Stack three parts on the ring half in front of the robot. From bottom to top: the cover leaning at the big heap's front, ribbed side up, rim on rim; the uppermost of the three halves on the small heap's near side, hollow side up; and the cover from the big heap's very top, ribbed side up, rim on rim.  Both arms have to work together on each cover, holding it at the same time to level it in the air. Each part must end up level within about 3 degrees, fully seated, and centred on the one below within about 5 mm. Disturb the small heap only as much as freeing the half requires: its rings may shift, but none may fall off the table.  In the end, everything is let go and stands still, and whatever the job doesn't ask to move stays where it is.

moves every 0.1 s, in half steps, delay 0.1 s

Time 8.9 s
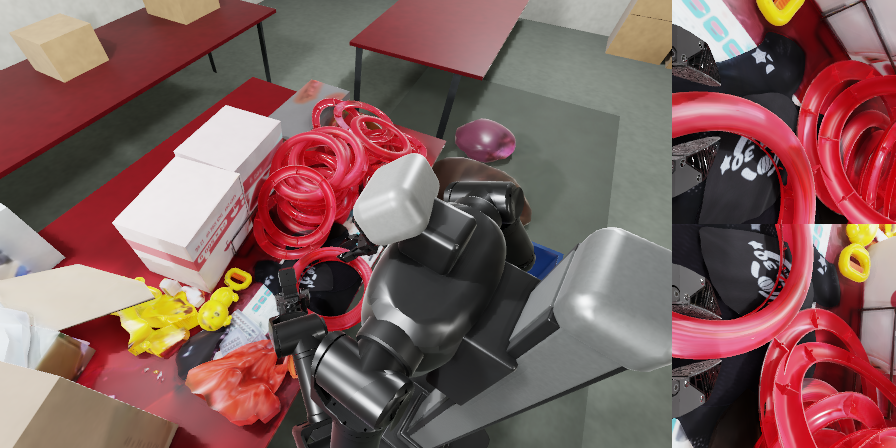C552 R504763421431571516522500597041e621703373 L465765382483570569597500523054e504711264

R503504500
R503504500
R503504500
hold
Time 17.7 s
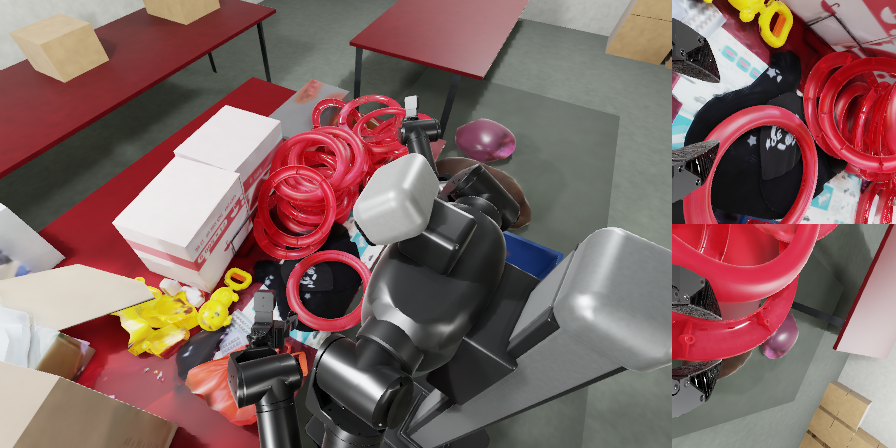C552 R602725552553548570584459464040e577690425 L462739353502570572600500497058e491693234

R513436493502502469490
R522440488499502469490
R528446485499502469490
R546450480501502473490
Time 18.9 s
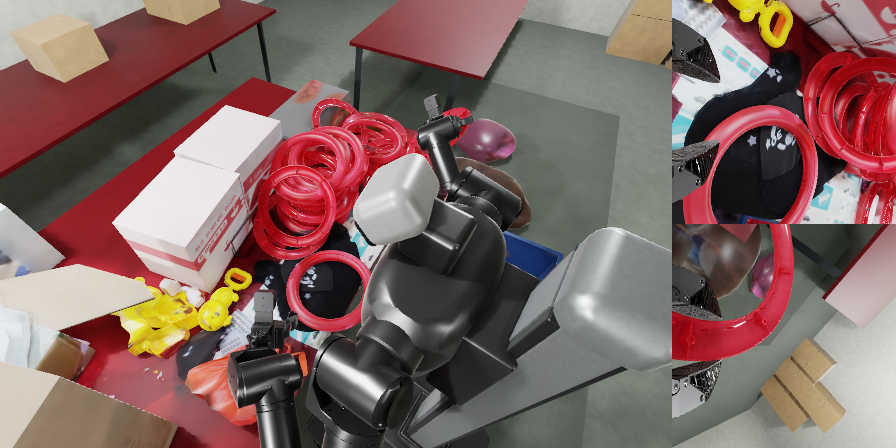C552 R634707539567530568565432466040e598695417 L462739353502570572600500497058e491693234

R592504452496496510490
R592496450499496510490
R586498447497496511490
R565500455496496510490
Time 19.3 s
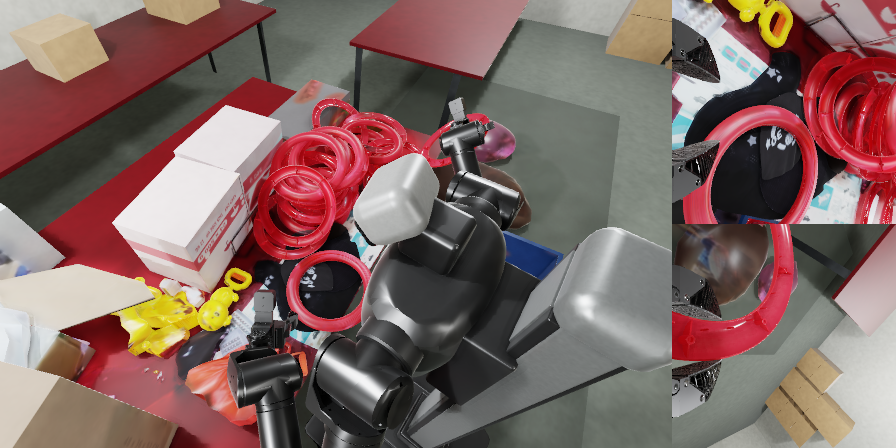C552 R650708530562537569571437470040e610697409 L462739353502570572600500497058e491693234

R549496469499498507490
R522498485
R510498496
hold
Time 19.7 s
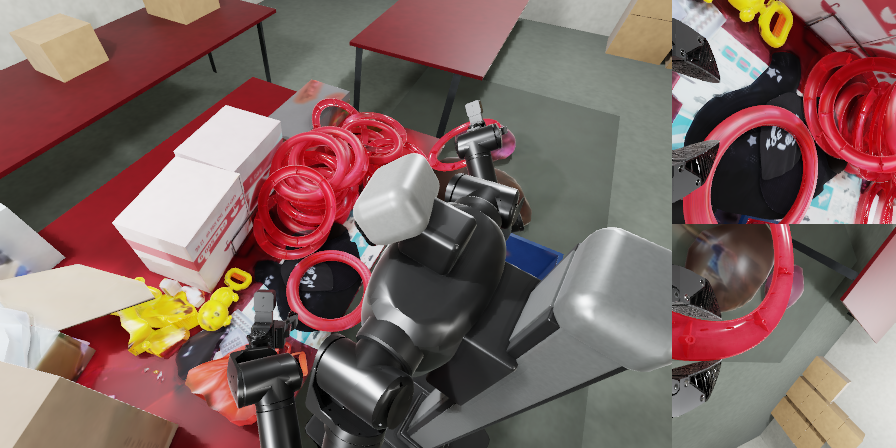C552 R658708525559541570574439472040e617697403 L462739353502570572600500497058e491693234

hold
R487504485500494503490
R474508470499486507490
R456520442495478514490
R444524425493474519490
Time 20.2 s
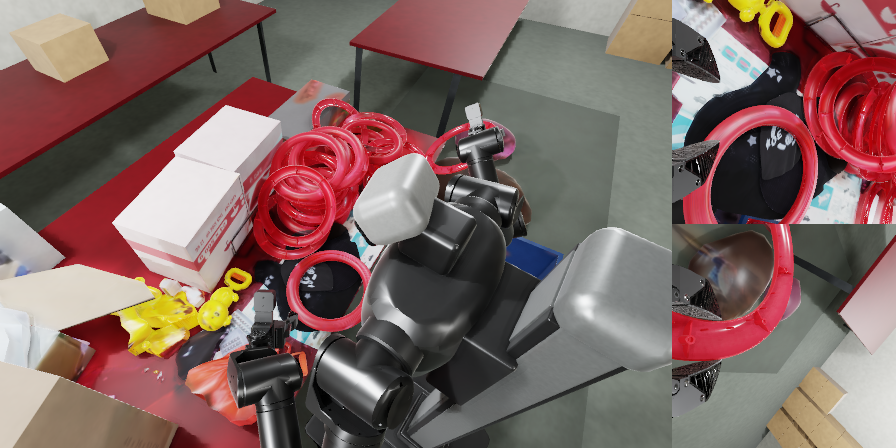C552 R653710521552544573579443478040e619698397 L462739353502570572600500497058e491693234

R427530411493468521490
R416534403494462524490
R408536399492462523490
R408536399491464521490
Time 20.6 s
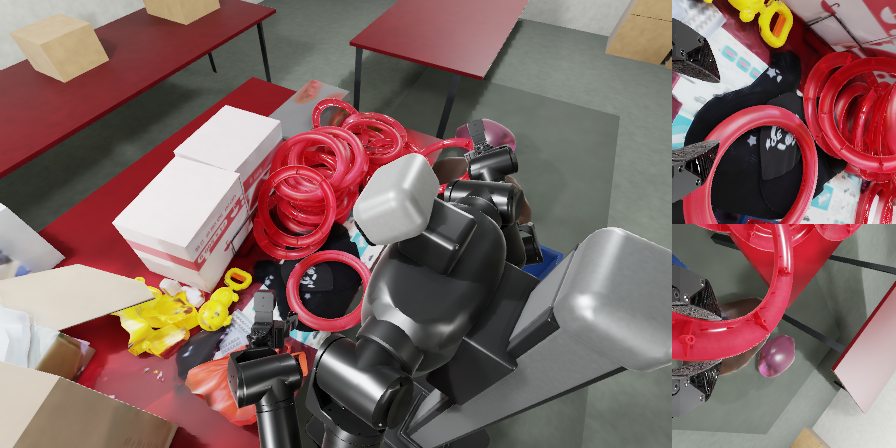C552 R636717504523555580590457503040e624700377 L462739353502570572600500497058e491693234

R399536406491462521490
R400536408492464520490
R397538411493466519490
R389542411493466519490
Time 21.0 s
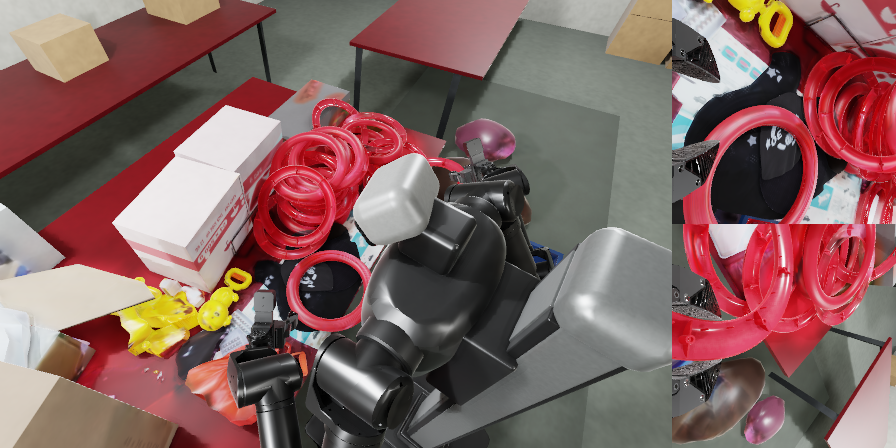C552 R614724486492560580592473529040e626697355 L462739353502570572600500497058e491693234

R389542414492466514490
R393546409489466512490
R385544412492466514490e542434468
R380542414492466514490e534446482
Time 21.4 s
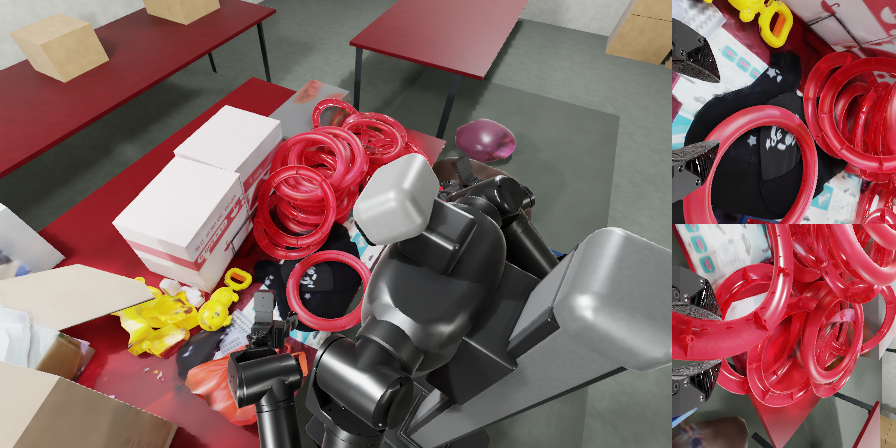C552 R590731470466560573584485552040e635684343 L462739353502570572600500497058e491693234

R380542414492466512490
R376538418493466510490
R374536421496468510490
R369530423496468510490e529488545
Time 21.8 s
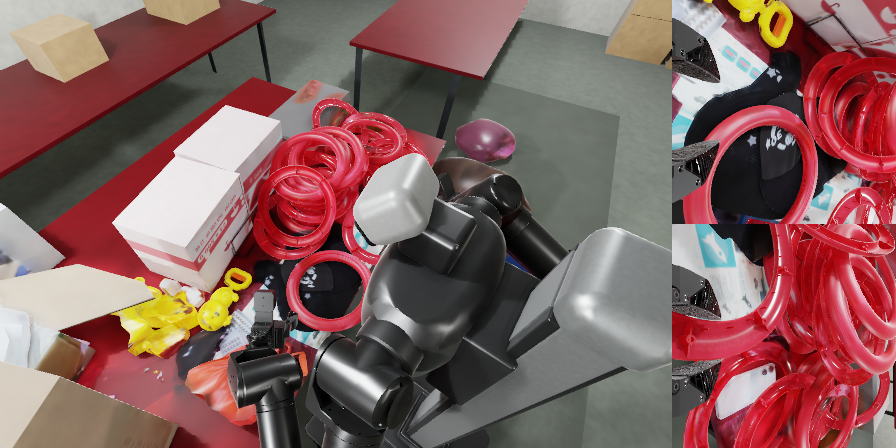C552 R568737456448559562573493568040e639678341 L462739353502570572600500497058e491693234

R371532421496468510490e533494561
R373532418496468507490
R373532418496470507490
R367522423499468510490e493536568
